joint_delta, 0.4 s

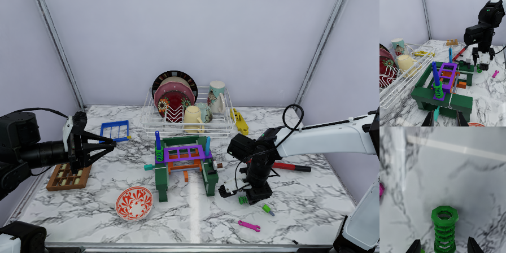R joints 47 97 56 -50 0 -53, 188 -198 39, 0 0 -100, 99 17 0, 46. L joints -13 38 29 -8 50 17, 201 221 259, 43 -88 -19, -90 -42 -7, 24. Camera -186 11 652, 77 -1 -64, 0 -100 2

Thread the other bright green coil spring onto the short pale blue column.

R500532484545508495501 L500500500500500500499
